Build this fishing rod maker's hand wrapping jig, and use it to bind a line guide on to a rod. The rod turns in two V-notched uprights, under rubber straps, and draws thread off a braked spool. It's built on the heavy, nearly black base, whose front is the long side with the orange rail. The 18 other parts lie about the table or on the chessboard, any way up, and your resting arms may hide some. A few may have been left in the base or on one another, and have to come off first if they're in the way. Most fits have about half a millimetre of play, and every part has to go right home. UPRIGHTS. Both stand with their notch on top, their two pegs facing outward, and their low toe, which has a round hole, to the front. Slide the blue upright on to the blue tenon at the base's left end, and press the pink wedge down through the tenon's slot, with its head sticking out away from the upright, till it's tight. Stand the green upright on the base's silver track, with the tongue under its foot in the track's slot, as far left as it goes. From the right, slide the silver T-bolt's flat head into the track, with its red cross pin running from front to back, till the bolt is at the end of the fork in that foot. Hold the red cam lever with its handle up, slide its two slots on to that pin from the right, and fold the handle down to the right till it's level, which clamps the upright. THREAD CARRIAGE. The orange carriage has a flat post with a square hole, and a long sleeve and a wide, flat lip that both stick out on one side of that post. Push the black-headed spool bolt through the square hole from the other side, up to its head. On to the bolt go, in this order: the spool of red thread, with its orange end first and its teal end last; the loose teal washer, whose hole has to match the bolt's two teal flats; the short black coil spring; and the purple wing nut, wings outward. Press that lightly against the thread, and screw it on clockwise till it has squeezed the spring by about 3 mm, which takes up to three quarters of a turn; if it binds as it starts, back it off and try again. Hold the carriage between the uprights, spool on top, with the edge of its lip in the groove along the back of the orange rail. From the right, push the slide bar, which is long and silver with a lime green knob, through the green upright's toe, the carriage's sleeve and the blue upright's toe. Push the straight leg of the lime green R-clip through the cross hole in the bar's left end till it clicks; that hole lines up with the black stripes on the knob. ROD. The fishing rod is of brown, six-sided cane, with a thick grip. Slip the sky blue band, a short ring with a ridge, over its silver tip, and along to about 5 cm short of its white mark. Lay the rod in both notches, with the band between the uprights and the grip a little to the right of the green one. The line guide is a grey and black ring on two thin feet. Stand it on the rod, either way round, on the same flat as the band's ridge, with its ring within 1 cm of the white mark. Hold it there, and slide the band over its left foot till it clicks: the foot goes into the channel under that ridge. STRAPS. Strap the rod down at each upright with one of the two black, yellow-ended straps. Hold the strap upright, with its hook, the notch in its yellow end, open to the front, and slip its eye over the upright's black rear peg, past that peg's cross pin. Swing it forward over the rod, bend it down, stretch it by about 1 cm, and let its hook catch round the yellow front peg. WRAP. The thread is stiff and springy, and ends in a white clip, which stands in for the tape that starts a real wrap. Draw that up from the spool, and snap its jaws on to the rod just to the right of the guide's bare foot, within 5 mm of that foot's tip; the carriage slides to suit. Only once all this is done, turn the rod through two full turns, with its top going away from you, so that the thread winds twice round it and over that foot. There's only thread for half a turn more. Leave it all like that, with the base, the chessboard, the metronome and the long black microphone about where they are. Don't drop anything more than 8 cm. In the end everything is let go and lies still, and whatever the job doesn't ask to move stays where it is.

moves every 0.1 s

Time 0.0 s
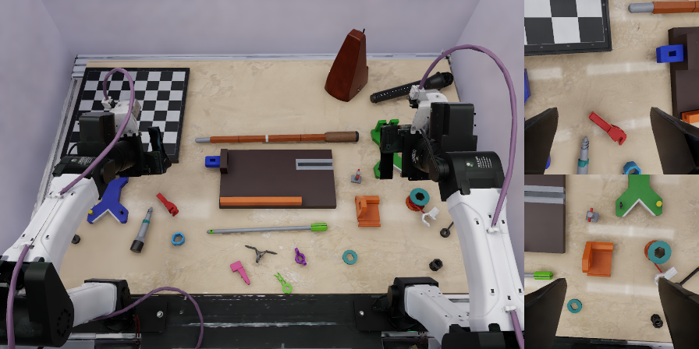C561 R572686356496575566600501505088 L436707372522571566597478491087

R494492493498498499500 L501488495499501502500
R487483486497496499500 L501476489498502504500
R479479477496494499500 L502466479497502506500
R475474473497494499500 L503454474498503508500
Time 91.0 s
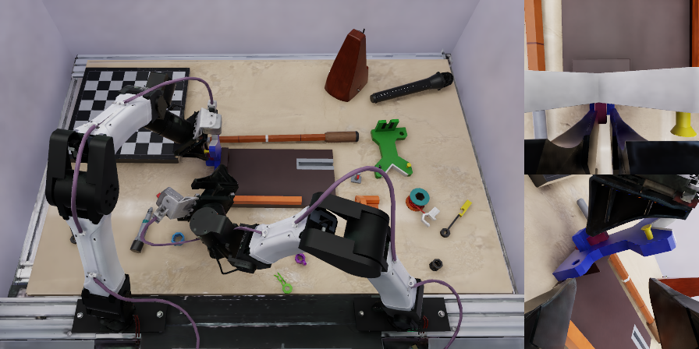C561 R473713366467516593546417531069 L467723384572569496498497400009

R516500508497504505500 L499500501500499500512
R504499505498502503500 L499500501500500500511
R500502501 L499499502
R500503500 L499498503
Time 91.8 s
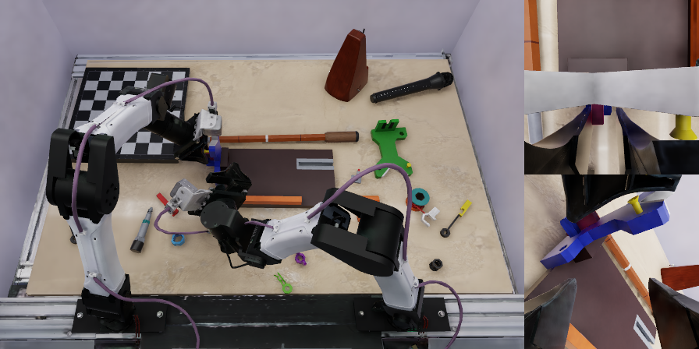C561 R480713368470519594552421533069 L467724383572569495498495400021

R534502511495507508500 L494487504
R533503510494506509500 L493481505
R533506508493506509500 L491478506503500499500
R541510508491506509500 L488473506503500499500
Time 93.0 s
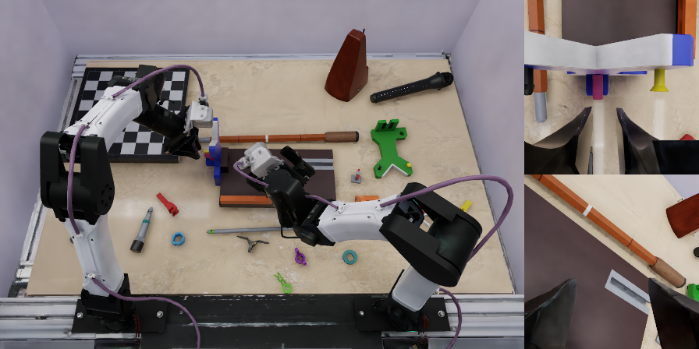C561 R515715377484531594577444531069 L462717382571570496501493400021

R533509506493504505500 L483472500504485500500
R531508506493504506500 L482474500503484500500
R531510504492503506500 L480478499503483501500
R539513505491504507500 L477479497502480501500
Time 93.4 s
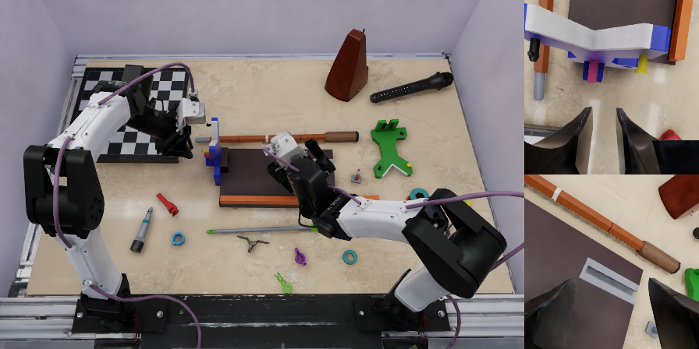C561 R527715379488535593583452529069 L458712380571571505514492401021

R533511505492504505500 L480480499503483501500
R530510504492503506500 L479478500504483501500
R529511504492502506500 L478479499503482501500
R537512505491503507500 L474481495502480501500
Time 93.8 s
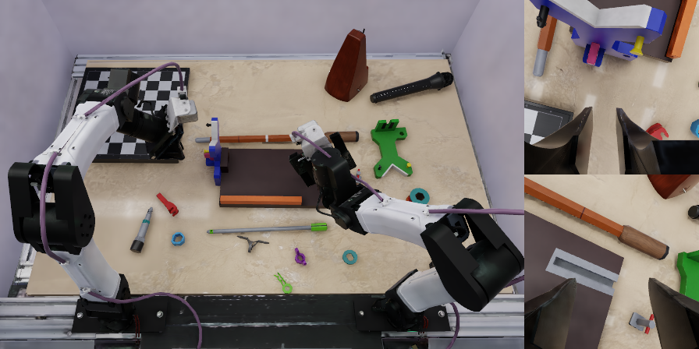C561 R539716382491540591588460526069 L454709378568572514528492404021

R532511504492503505500 L478482497503483501500
R529510504492502505500 L478480497504483501500
R528512503491501506500 L478481496503482501500
R536512505491502507500 L474482493503480501500
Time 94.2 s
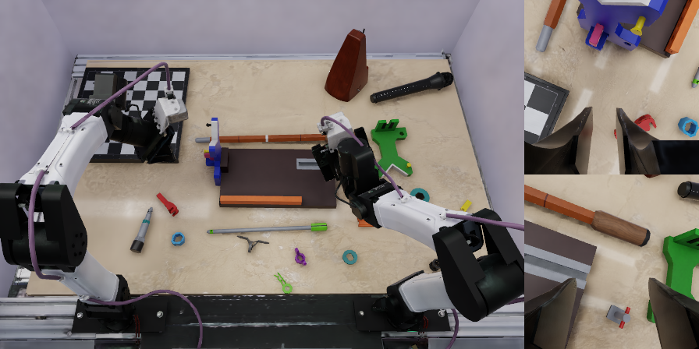C561 R551717384494545589592468522069 L449706375565573523542492410021

R530509505493502506500 L477483496503483501500
R527508505493501507500 L477482497504483501500
R526508506492501508500 L477483496503482502500
R533507509491502509500 L473484493502480502500
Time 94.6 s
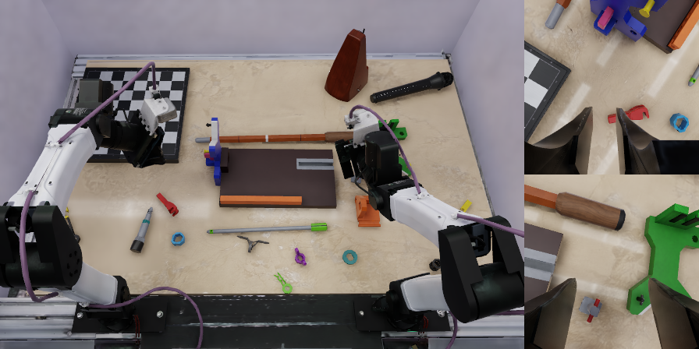C561 R561720384495550586595475520069 L445703372560573531553492415021

R527502511494502507500 L477485495503483502500
R523500515495502508500 L476483495503483501500
R523504517493502510500 L476485493502482501500
R531508518491503511500 L472485490502479502500
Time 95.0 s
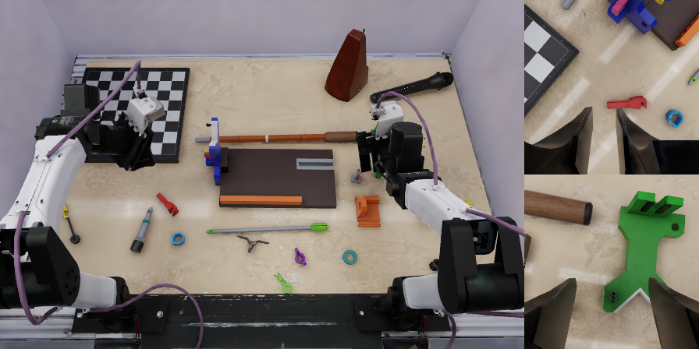C561 R571720386497555583598484515069 L439700370554574539565493424021

R536513520489507513500 L467481486502475502500
R529517520488507515500 L464478483502472502500
R513515515490503512500 L461477481501469502500
R503511510494500508500 L460479479500468502500
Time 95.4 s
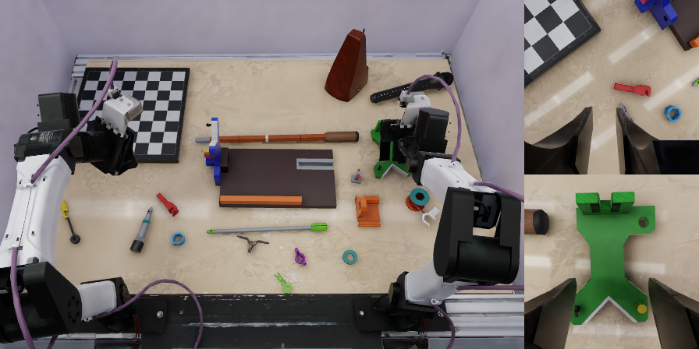C561 R584724391499563578600497504069 L431694366542574552580496440021

R496506505497498504500 L461481478498468502500
R496502506499498503500 L461482478498468502500
R498501506 L471487484498476502500
R498501507 L473485486500477502500
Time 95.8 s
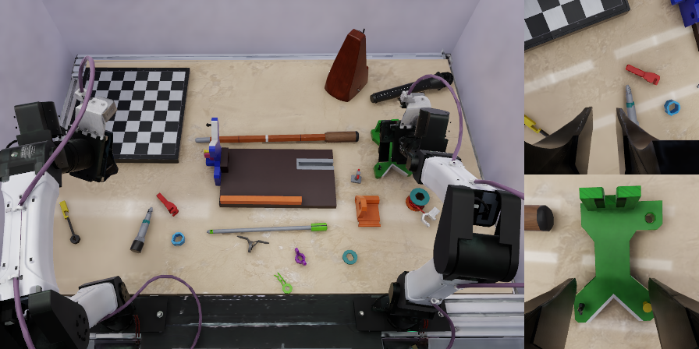C561 R583725391496565576600501505069 L421690359525577559594496466021

R500501507 L475483489501479502500
R500501505 L473479490502479502500
R501501503 L477479493503483503500
L480478495504485503500
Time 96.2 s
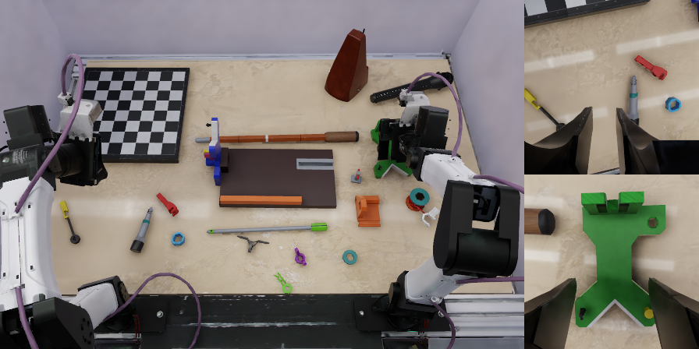C561 R583726392495565575600502505069 L417689356516579559598495479021

R501499501 L482479496505487503500
R501499501 L482479496505487503500
R501499501 L483478497506487503500
L484478498506488503500
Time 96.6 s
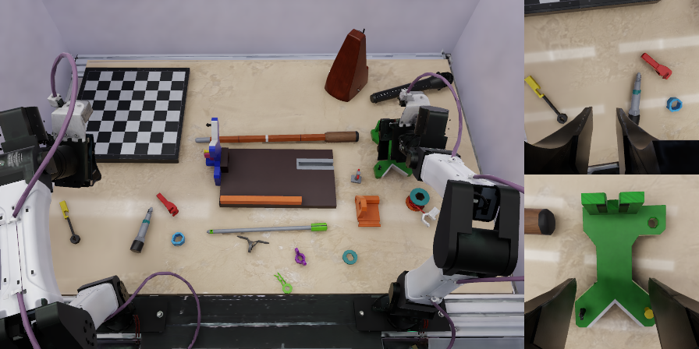C561 R583726392495565575600502506069 L414688354510580560599496489021

L484478498506489503500
L483478498506489504500
L486480500506491504500
L489481501506493503500
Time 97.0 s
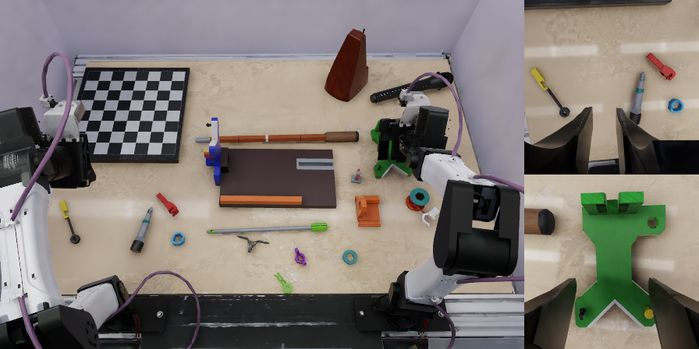C561 R583726392495565575600502505069 L412687353506580560600497495021

L490482502506494503500
L491482503506495503500
L491482503506495503500
L491483503506496503500
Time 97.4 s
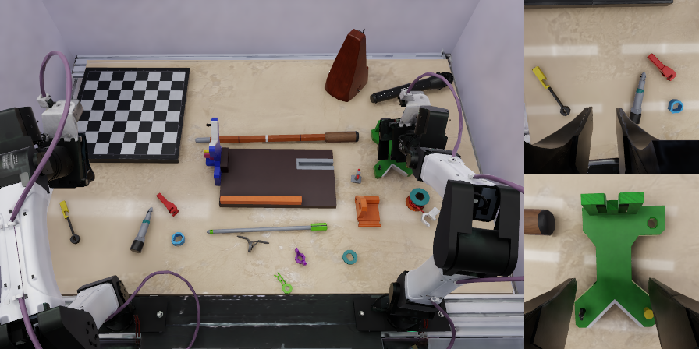C561 R583726392495565576600502505069 L411685353504579561600497497021

L492485503506496503500
L495490502504498502500
L498495502
L498498503
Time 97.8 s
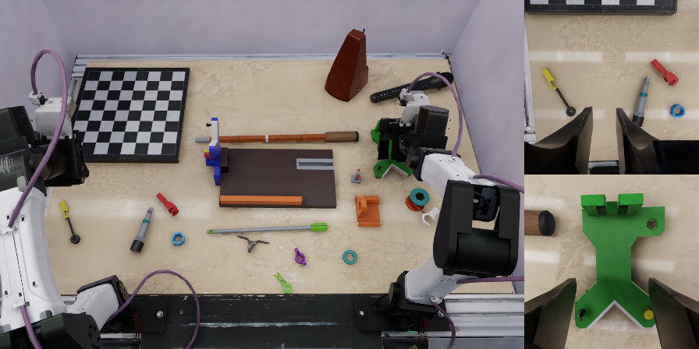C561 R583725392495565576600502505069 L409682353501577564600499499021

L499500503
L499500502
L500500502
L500501502
hold
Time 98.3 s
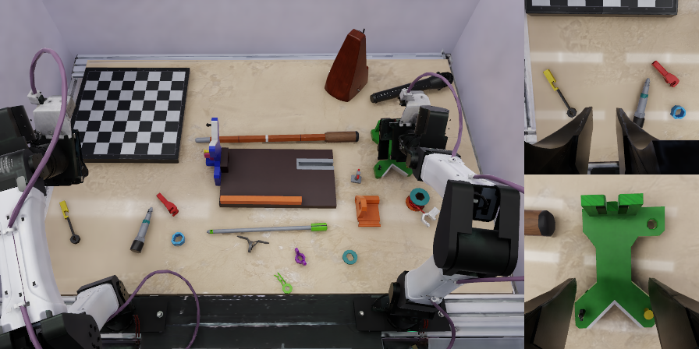C561 R583725392495565576600502505069 L409682354501577564600499500021

hold
hold
hold
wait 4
R499509505
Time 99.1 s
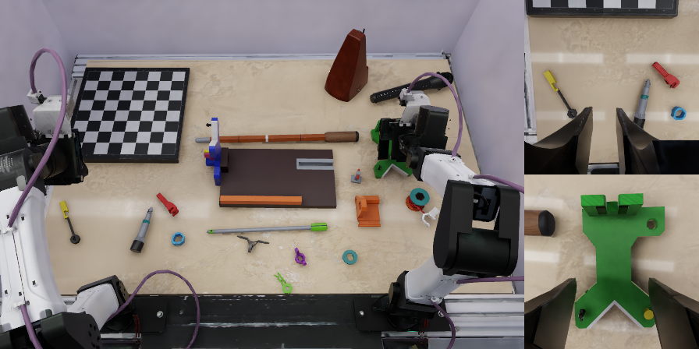C561 R583725392495565576600501505069 L409682354501577564600499500021

R499516510500499499500
R498517510
R498517511
R498511512
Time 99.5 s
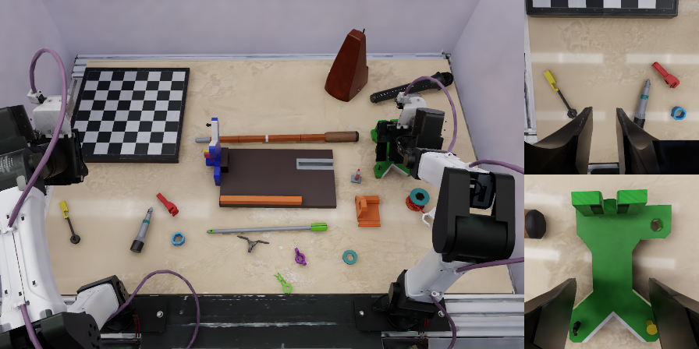C561 R583731394495566575600502505069 L409682354501577564600499500021

R498509513503499499500
R498509512
R498506508
R498505508
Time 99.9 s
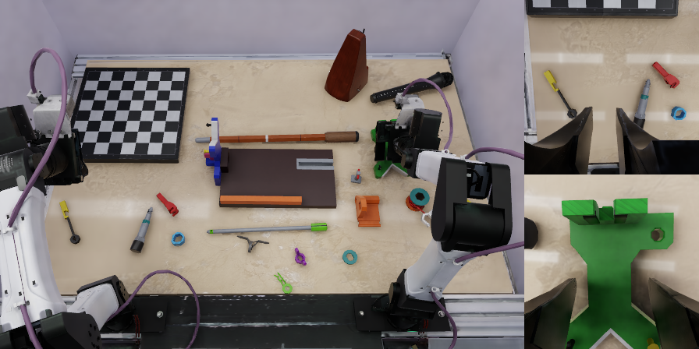C561 R583735397495566575600502505069 L409682354501577564600499500021

R497504508
R497506508
R497508507
R496507506
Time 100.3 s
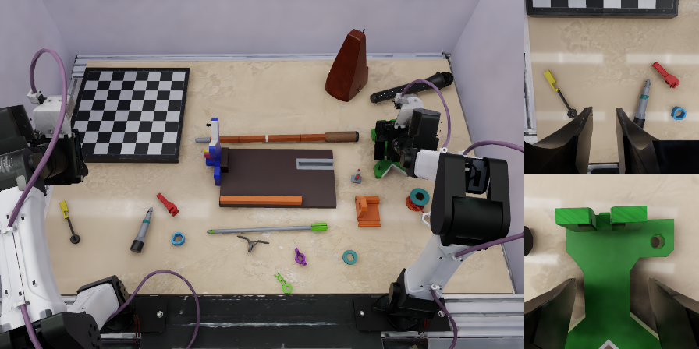C561 R584737399495565576600501505069 L409682354501577564600499500021

R496504504
R496501503
R495500502
R495500502
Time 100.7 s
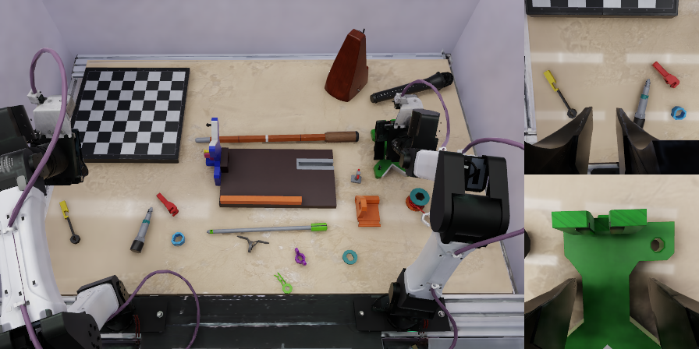C561 R584737399495565576600501505069 L409682354501577564600499500021

R495501501
R496501501
R498501500
hold
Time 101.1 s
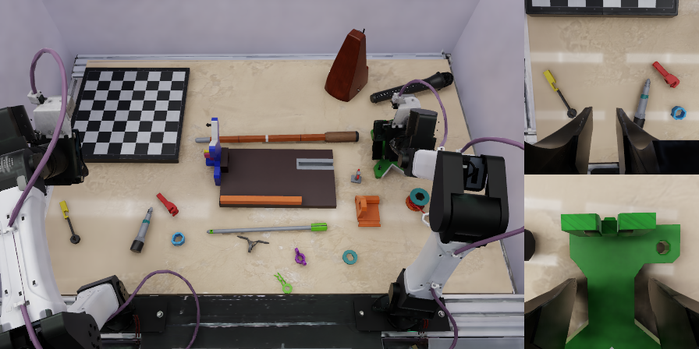C561 R583737400495565576600501506069 L409682354501577564600499500021

hold
hold
R500501500500500500460
R500501500500500500460
R500501500500500500471
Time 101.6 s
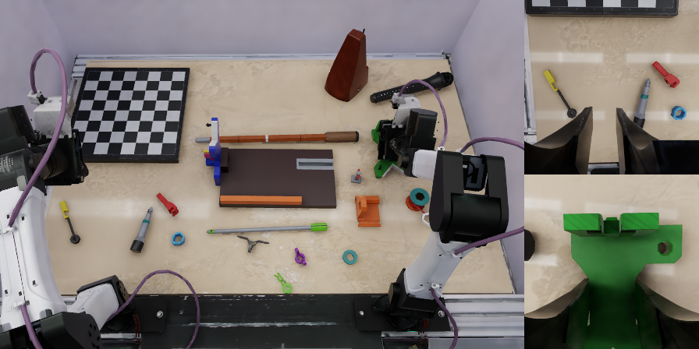C561 R583737400495565576600501506040 L409682354501577564600499500021

R500500500500500500490
R500500500499500500489
R500500500500500500489
R500493500
R500485499
R500478499
R500471499
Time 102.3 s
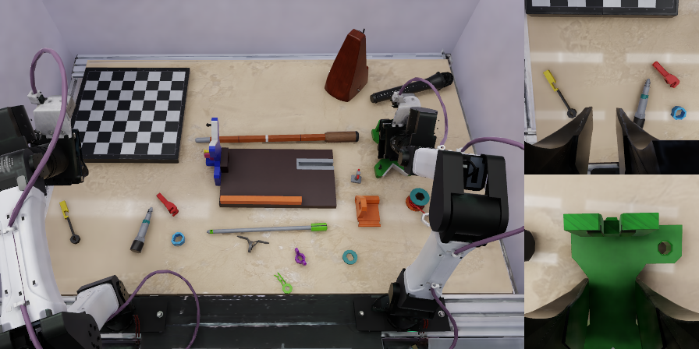C561 R583737399495566575600501506040 L409682354501577564600499500021

R500472499
R500475500
R500481500
R500486499
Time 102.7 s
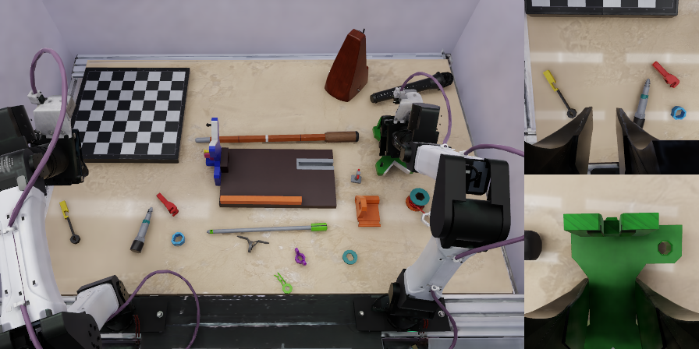C561 R583733399495566575600501506040 L409682354501577564600499500021

R500486500
R500485501
R500486502
R500488503
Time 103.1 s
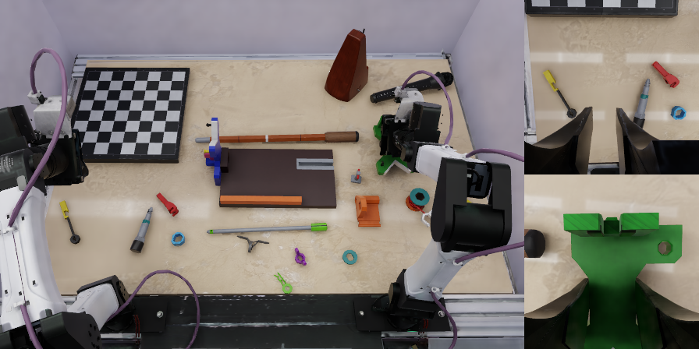C561 R583731399495565576600501506040 L409682354501577564600499499021

R500494502
hold
R500502499
R500502499
R500502499
R499502500
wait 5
R502500499499508500490
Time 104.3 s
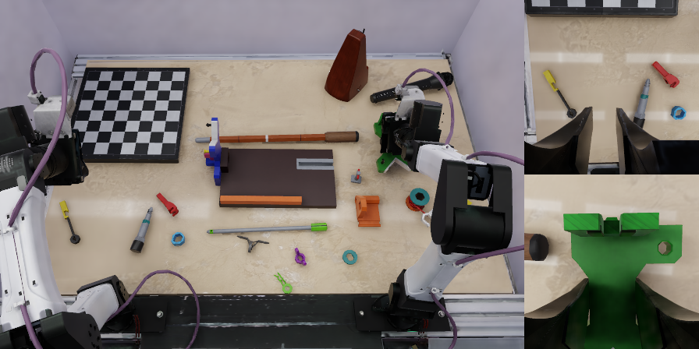C561 R583729400495565576600501506040 L409682354501577564600499499021

R503498498499516501490
R505497497499523501490
R507496496500527501490
R512496495501530501490
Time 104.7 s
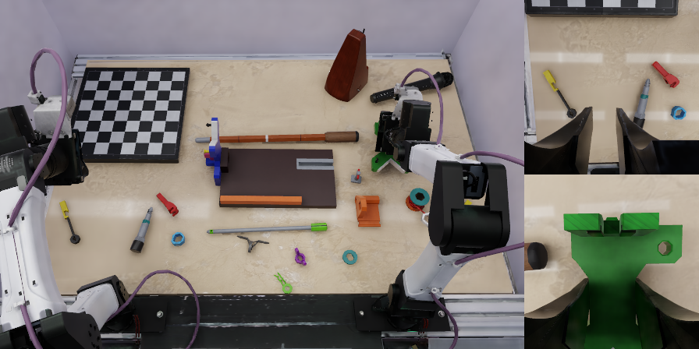C561 R582730399508566575599500489040 L409682354501577564600499499021

R515495494501531501490
R517496493501532501490
R517496492501532501490
R517496492502533500490
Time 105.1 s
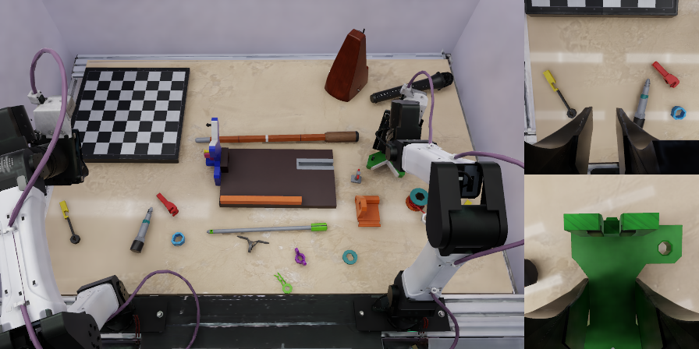C561 R584730397526566570593501464040 L409682354501577564600499499021

R517497492502533500490
R518499491501533499490
R519502489500533499490
R519506487498533499490
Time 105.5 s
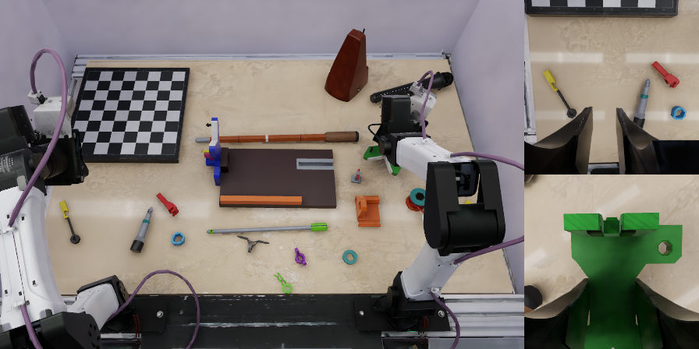C561 R586727397544564563580504440040 L409682354501577564600499499021

R519511484496533499490
R519512481495533499490
R519511480495533498490
R519510479495533498490
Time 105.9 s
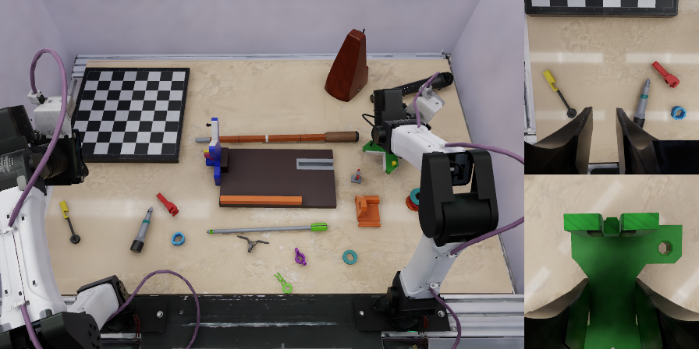C561 R589727396558565549561506421040 L409682354501577564600499499021

R519510478495533497490
R518511476494533497490
R518511474494533496490
R517511473493533496490
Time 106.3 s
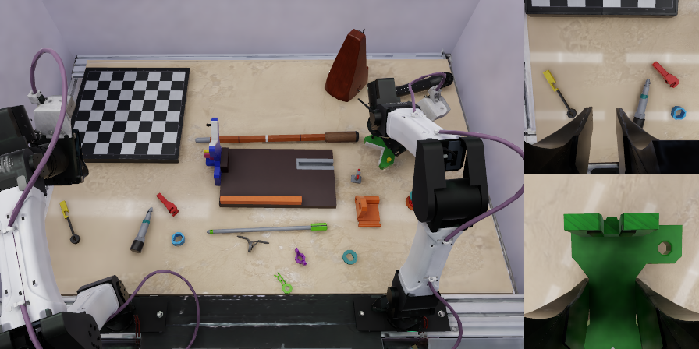C561 R591728395567567532536508407040 L409682354501577564600499499021

R518511472493532495490
R517511472492532495490
R517512471491532494490
R515515471491524494490
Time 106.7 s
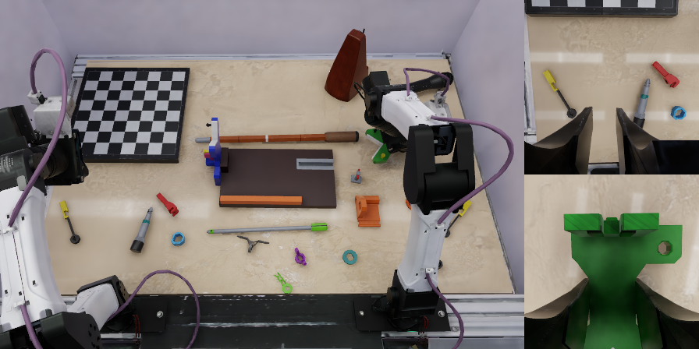C561 R592730395571569513509509401040 L409682354501577564600499499021

R514516471490516493490
R513515471490509493490
R513511475490505493490
R513512478490503493490
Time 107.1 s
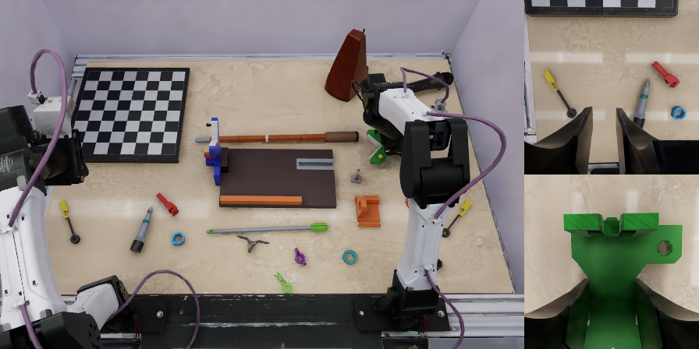C561 R592732394572569507500509400040 L409682354501577564600499499021

R512514479490502493490
R512517479489502493490
R512519479489502493490
R512517479489501493490
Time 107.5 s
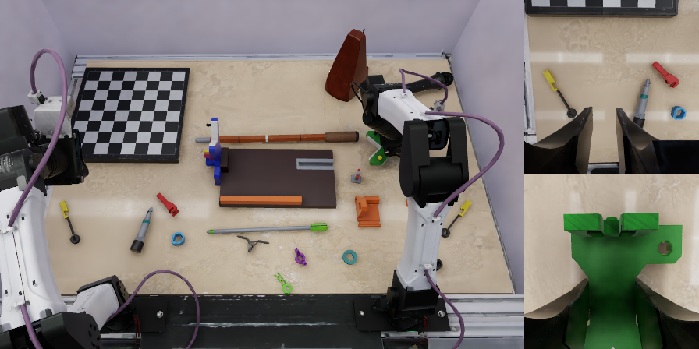C561 R592734393572569505499508400040 L409682354501577564600499499021

R512514479490501493490
R512511479490501493490
R512511478490501493490
R512510477490501493490
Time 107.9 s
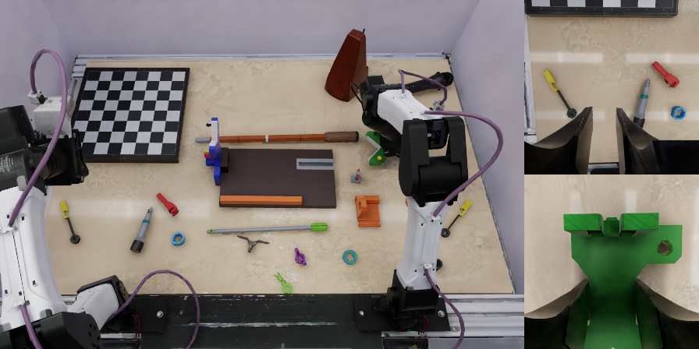C561 R592734394572569506499509400040 L409682354501577564600499499021

R512510477490501493490
R511509480491501494490
R508506485493501495490
R506502491495501497490
